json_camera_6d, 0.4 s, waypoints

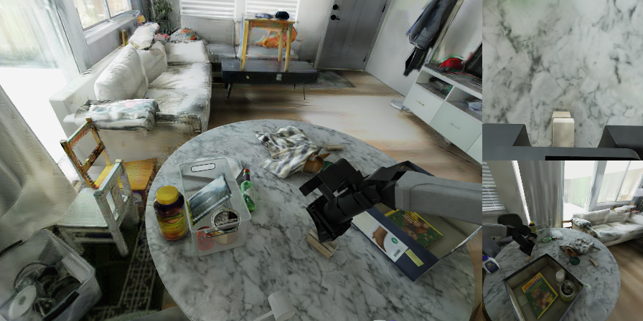R 232 212 642, -30 53 80, 76 -37 53, 22. Camera 604, 6 -78 -63
{"arm": {"position": [0.232, 0.212, 0.642], "rotation": [-0.578, -0.763, 0.291, 0.761, -0.375, 0.530], "gripper": 0.022}}

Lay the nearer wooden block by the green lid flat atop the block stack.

{"arm": {"position": [0.232, 0.213, 0.643], "rotation": [-0.577, -0.763, 0.291, 0.761, -0.374, 0.529], "gripper": 0.046}}
